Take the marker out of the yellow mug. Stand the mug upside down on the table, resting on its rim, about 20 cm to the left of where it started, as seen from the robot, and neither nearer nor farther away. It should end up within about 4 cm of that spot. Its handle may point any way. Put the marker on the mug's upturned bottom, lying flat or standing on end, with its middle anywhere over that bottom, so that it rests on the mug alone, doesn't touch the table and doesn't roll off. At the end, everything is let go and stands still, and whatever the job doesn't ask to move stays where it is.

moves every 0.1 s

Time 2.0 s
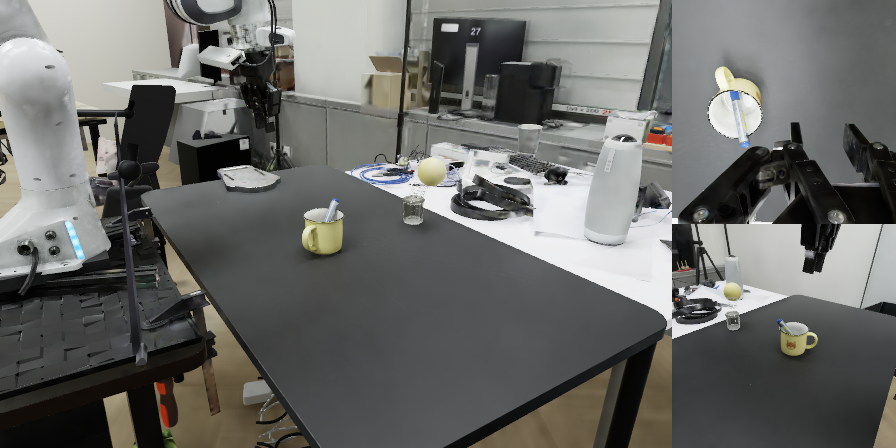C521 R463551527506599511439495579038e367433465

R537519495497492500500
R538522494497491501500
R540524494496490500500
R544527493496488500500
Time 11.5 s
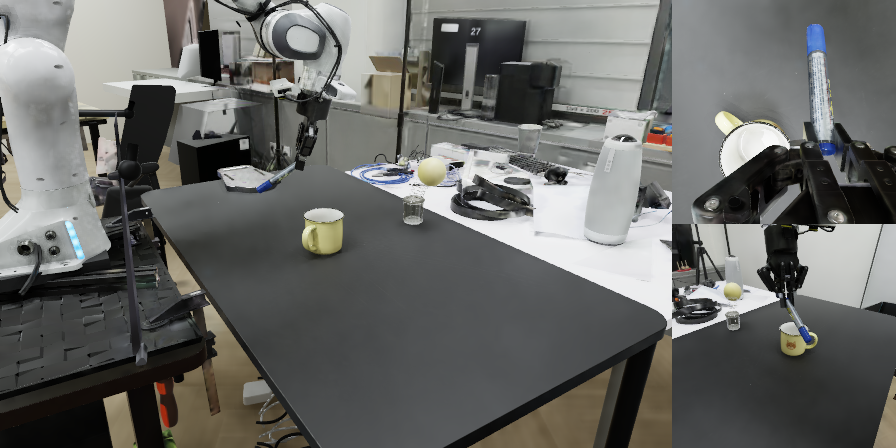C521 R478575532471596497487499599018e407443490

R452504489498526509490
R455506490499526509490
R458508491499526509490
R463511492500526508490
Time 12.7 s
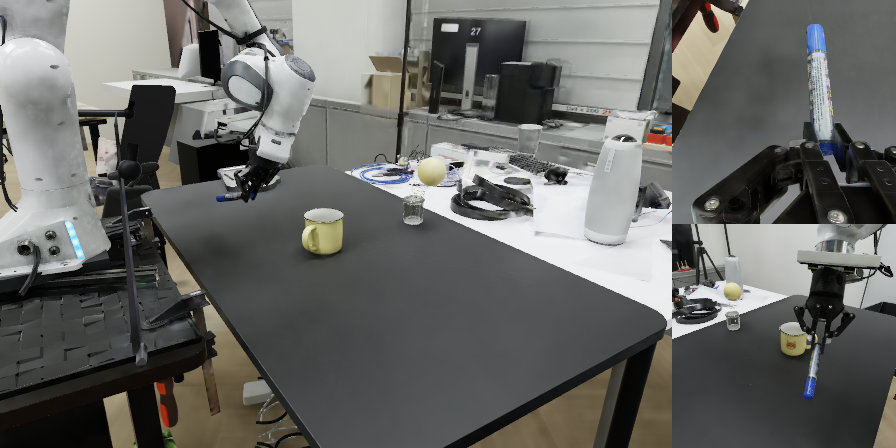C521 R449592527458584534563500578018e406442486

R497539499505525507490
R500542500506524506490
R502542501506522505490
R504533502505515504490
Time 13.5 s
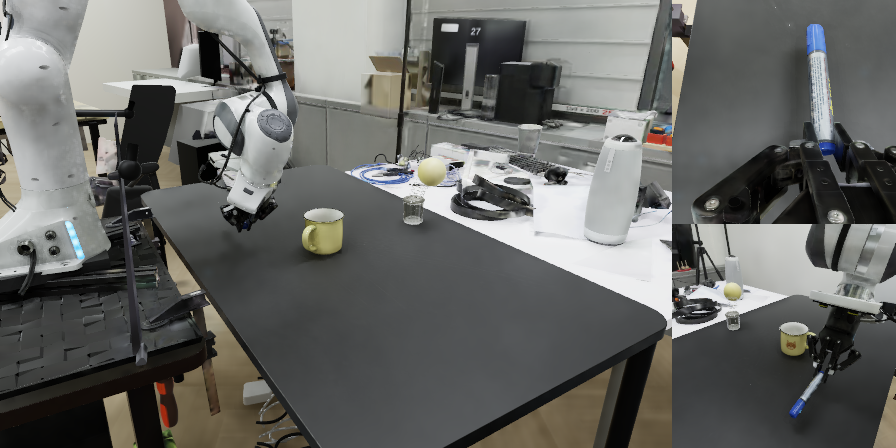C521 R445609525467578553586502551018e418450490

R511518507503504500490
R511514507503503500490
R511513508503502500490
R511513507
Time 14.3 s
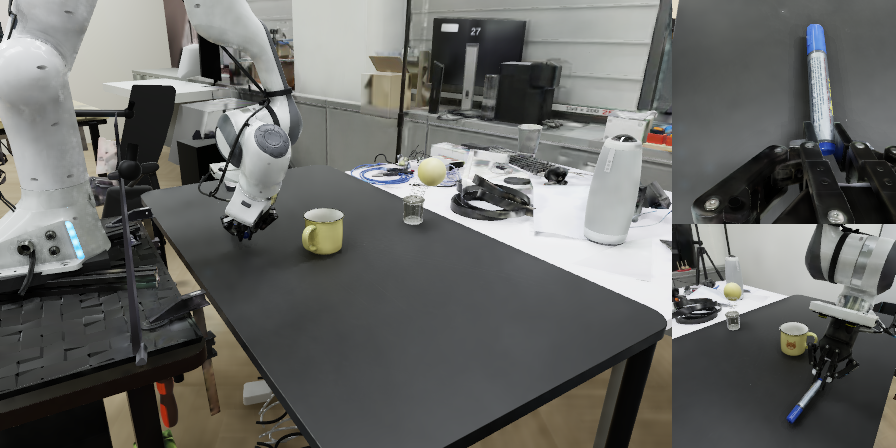C521 R446615525469577555588502547018e423454492

R510507507
R510505507
R510504507
R510504507
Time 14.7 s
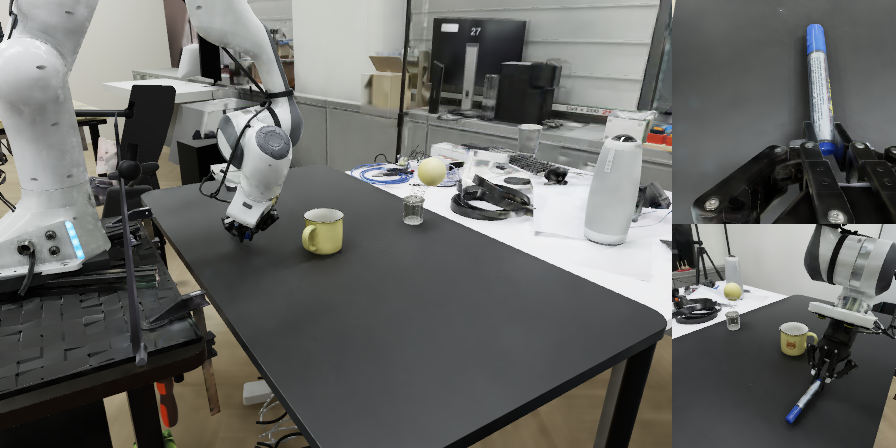C521 R446616526469577555588502547018e424455492

R508504505
R505504503
R502503502
hold
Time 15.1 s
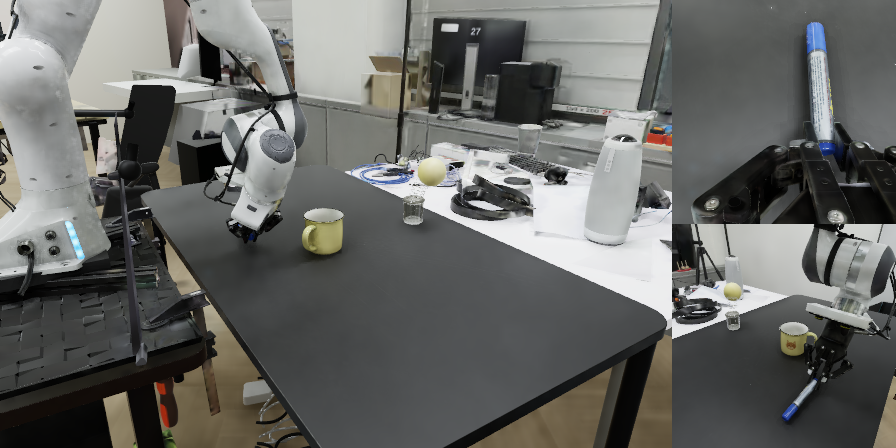C521 R448617527469577556588501548018e426457491

hold
hold
hold
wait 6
R499499500500500500521
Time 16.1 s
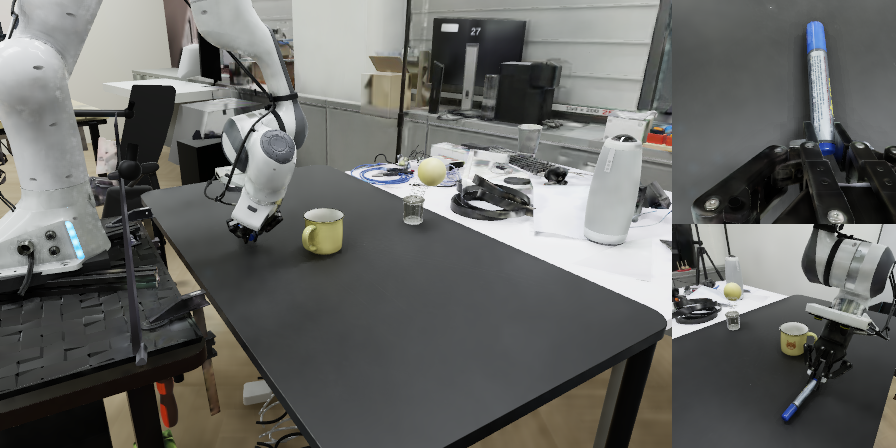C521 R448617527469577556588501547018e426457491

R499499500500500500521
R499499500500500500521
R499499500500500500512
hold
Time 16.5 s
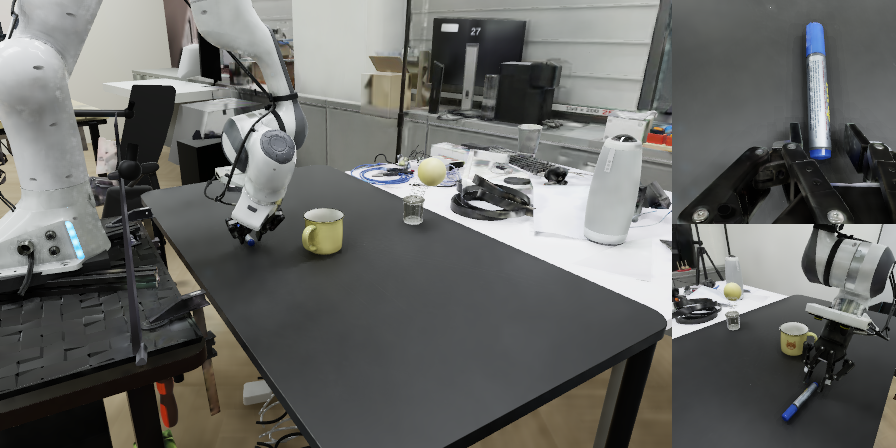C521 R448617527469577556588501547038e426457491

hold
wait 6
R499493499
R499487499501501501500
R500476496503505501500
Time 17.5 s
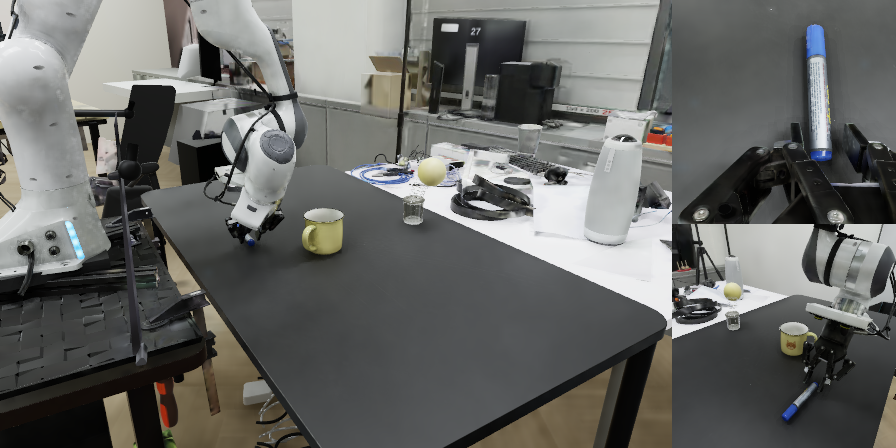C521 R448617527469576557588501547038e426456491

R501467493504509502500
R504464488507515503500
R507463484509520504500
R513466479512523504500
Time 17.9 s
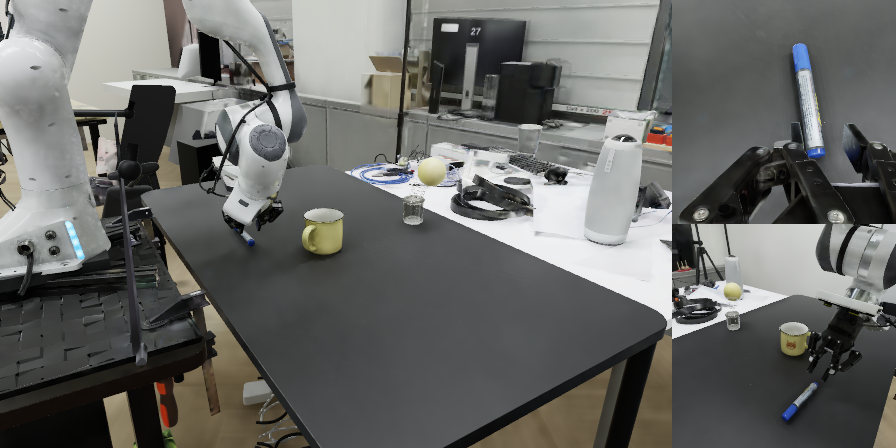C521 R449610525474572564593500538038e422452487

R518469476513525504500
R525472474513525503500
R529475474513524502500
R533477474513523501500
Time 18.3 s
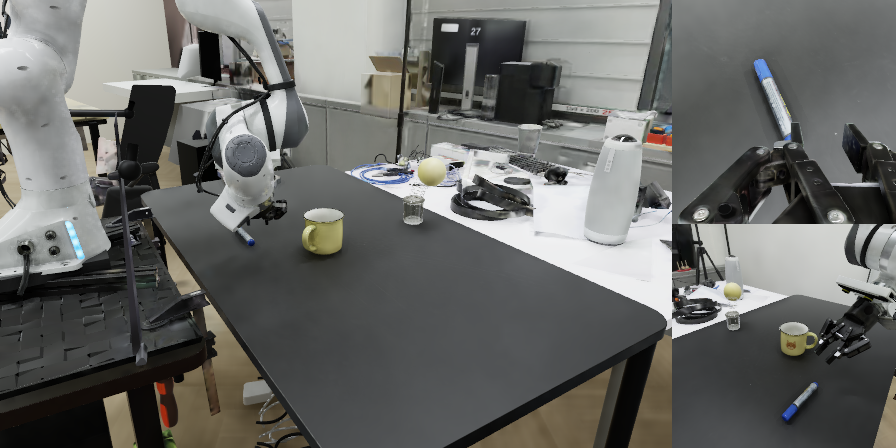C521 R457601517492560579600501510038e422450478

R536480475513523500500
R537483475513523499500
R537486475513523499500
R525493482509516499500
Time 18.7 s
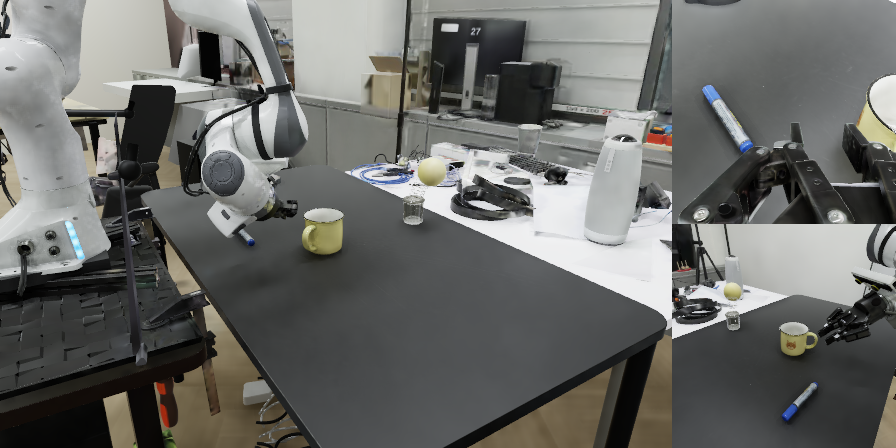C521 R469595510513549586599500485038e423450471

R523498483508515499500
R521502486508514499500
R519503488508513499500
R518505487508513499500
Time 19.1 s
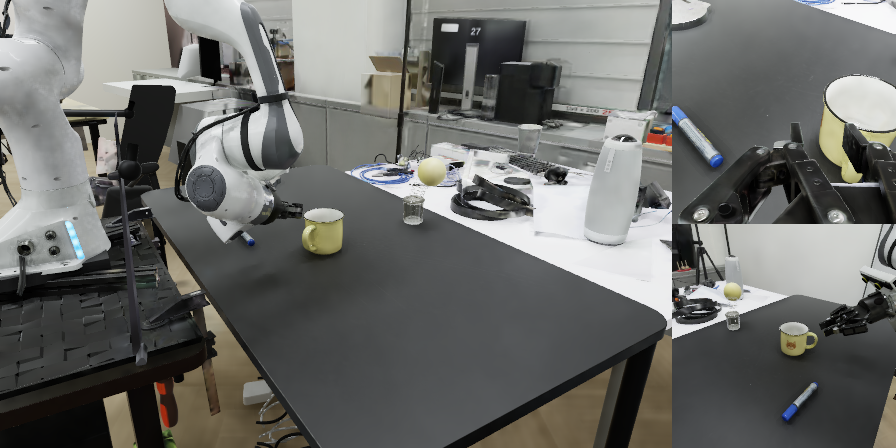C521 R474593507525542587596500472038e424451468

R517506487507513499500
R515507489507512499500
R512508491506511499500
R510509492506511498500
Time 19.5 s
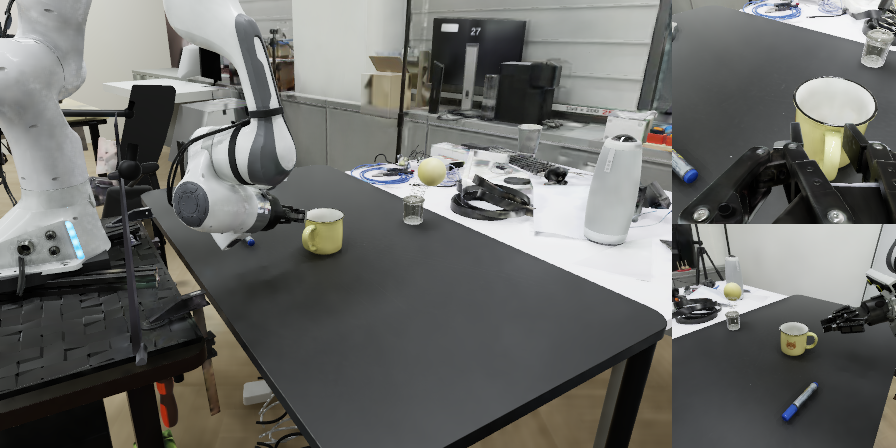C521 R480593503539535585591500458038e428454466

R508509494506511498500
R507510495507512498500
R503509497505509499500
R501509498504508499500
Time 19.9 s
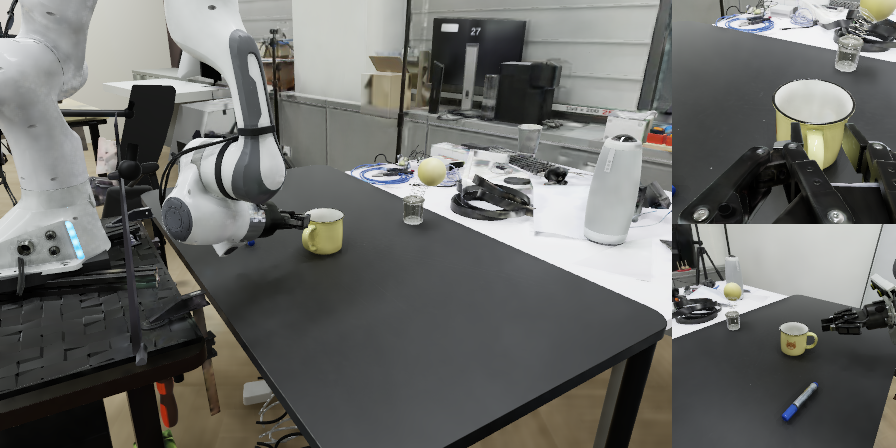C521 R483594502549529582586500449038e430456464

R501508499504507499500
R500507500503505500500
R498506500503503500500
R498506501
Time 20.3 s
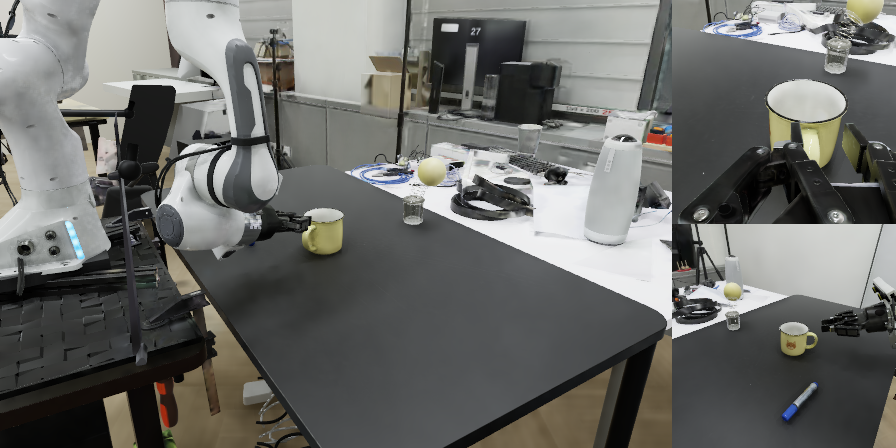C521 R483595501554526580583500444038e432458463

R498505501
R498505501
R498505501
R498505501
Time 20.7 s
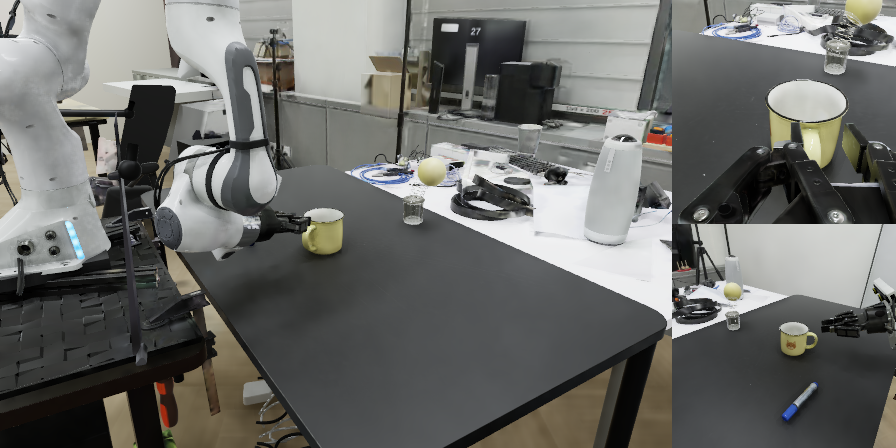C521 R483595501554525580583500444038e433459463

R498504500
R499503500
hold
hold
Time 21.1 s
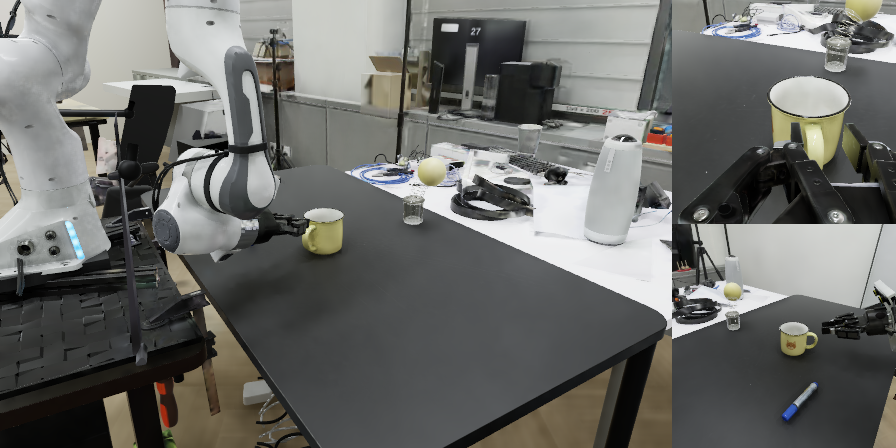C521 R482596501555525580582501443038e433460462

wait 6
R503508506
R505515510
R507519512
R506517509
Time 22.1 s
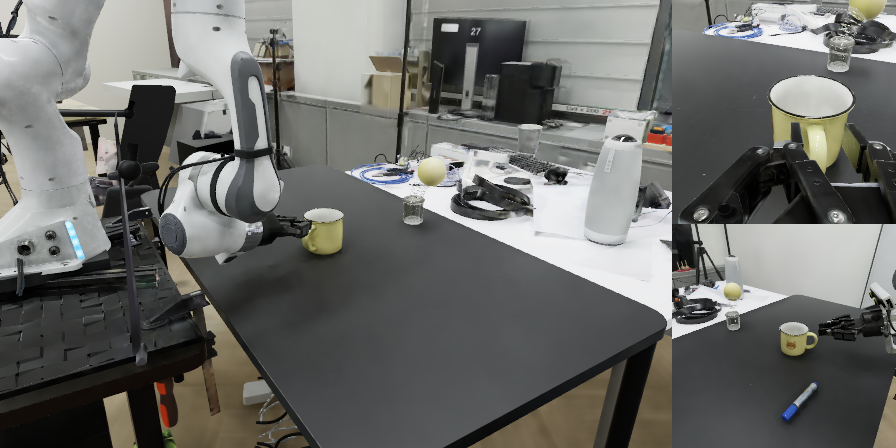C521 R484598503554525581583501444038e435461462

R506517508
R506515507499500500500
R507513507
R506512507
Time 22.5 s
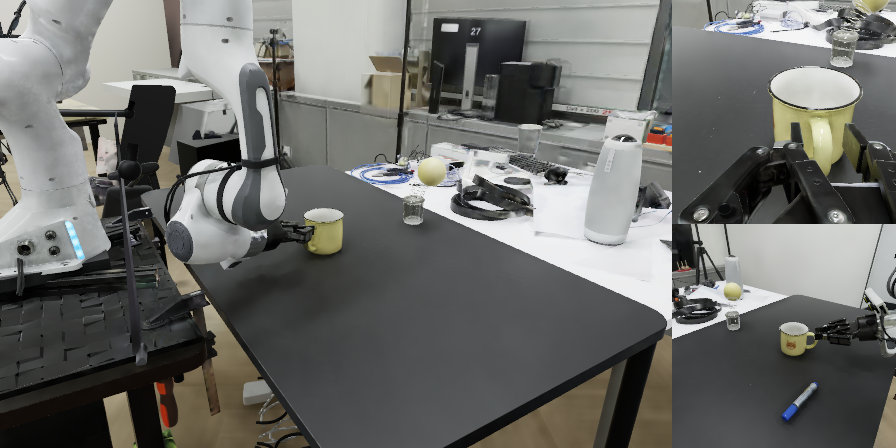C521 R485601505553525581583501445038e438465462

R506512507
R505512506
R505512506
R504509505
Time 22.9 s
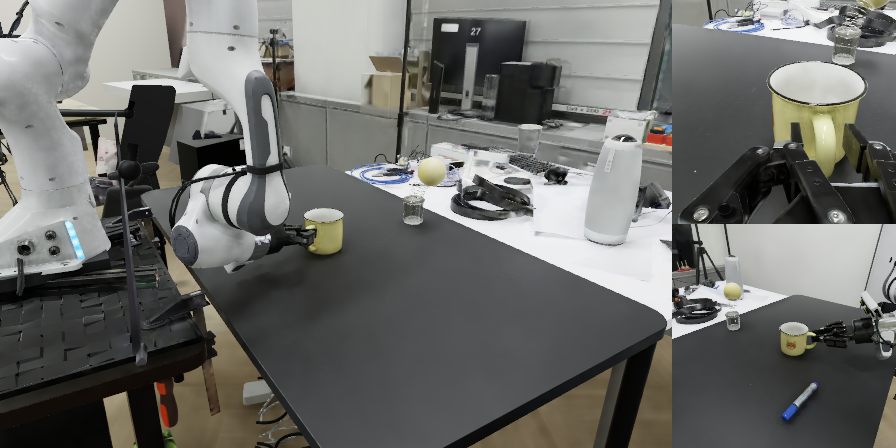C521 R486604507553525581583501445038e440468463

R503507503
R502505502
R502503501
R502502501
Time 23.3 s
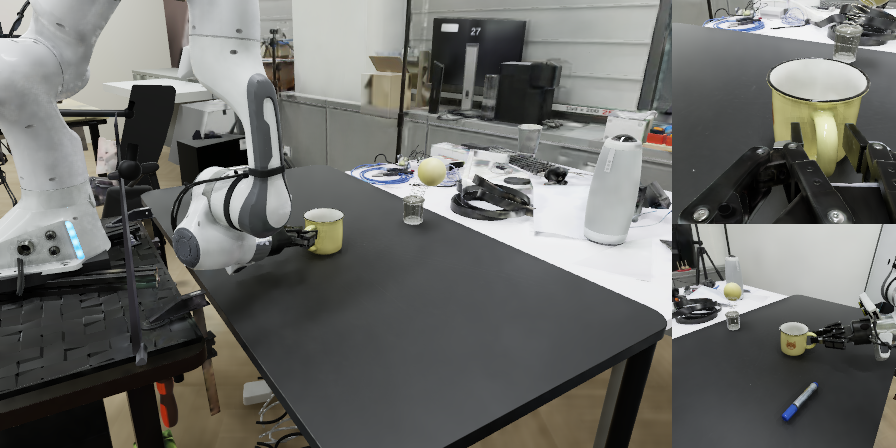C521 R486605508553525581583501445038e440469463

R502502501
R501502501
hold
hold
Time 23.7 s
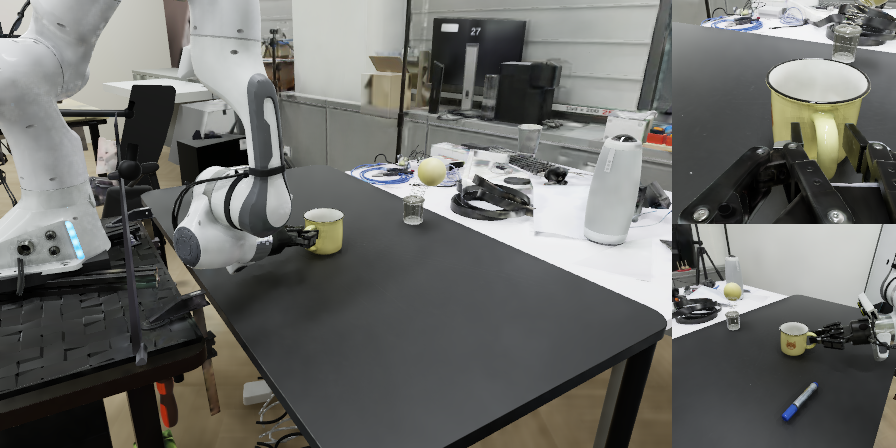C521 R487605508554525581583501444038e441469464

R499501498
R500501498
R500501498
hold
hold
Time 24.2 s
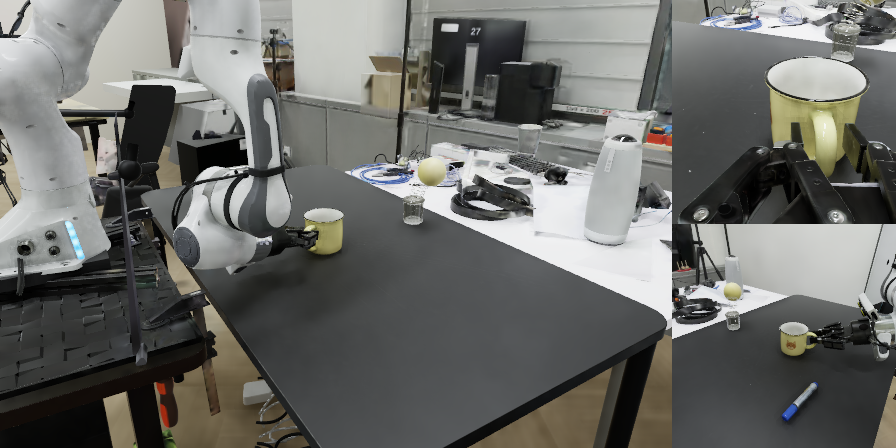C521 R487606508554525580583501444038e441469464

hold
hold
R499500500499500501462
R499500500499500501462
R500499500500500501465
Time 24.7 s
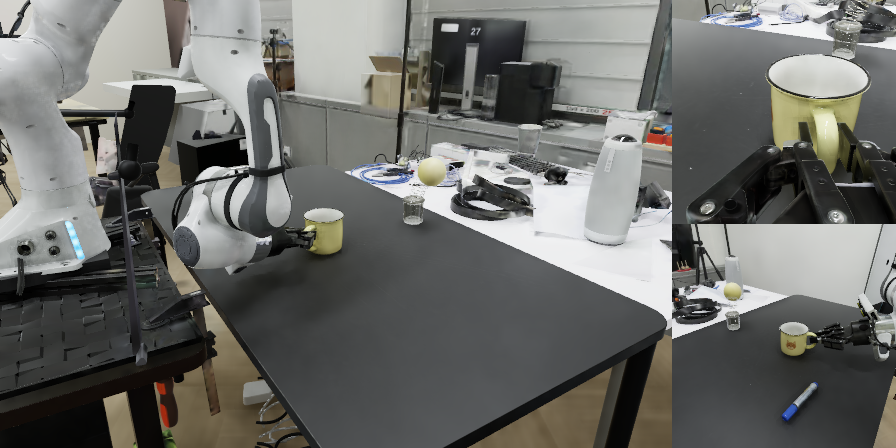C521 R486606508553526580583501444021e441469464

R500498500500500500474
R501498500500500500483
R500498500500500500483
R500498500500500500483
R500498500
R500498500
R500498500
R500498500
R500492500
R501486500
R498473506497495498490
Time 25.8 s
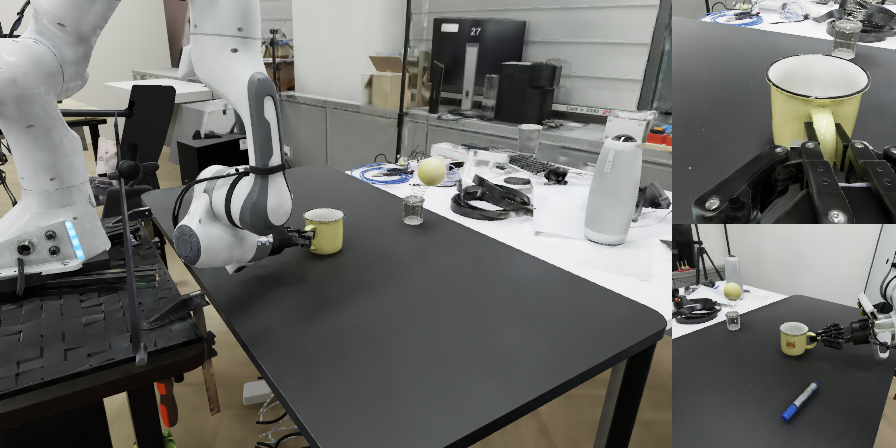C521 R487606508553527580583500445017e439467465

R496460512493490495490
R492454521490484491490
R488452528488481487490
R488461522484480474490
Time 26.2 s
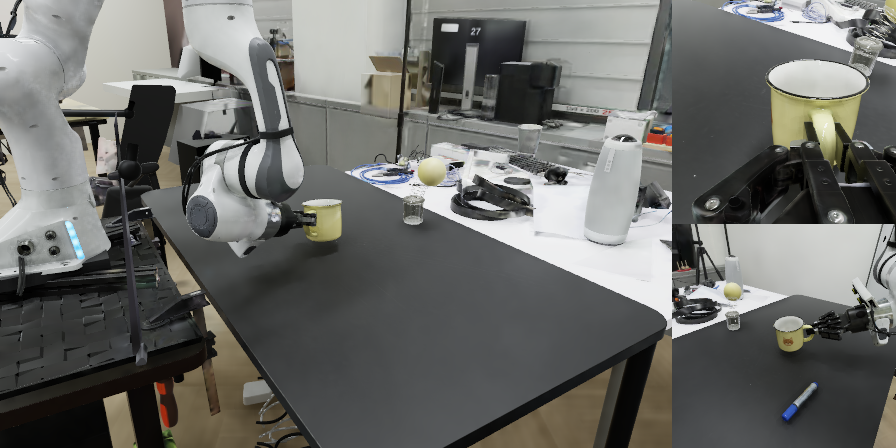C521 R487597513545532584589486458017e433459469

R489473514480479463490
R490484505475477450490
R491491499473477444490
R493494499480482456490
